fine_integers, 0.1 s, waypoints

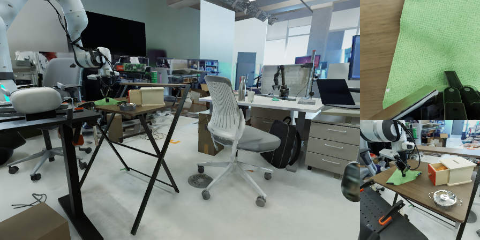R 531 97 22, -2 1 -100, -4 100 1, 0. Camera -14 -1219 202, 67 71 -24, 73 -69 0
53056,9695,2232,554,-31244,-96,0

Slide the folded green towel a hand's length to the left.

53375,10122,1562,108,-31393,85,0
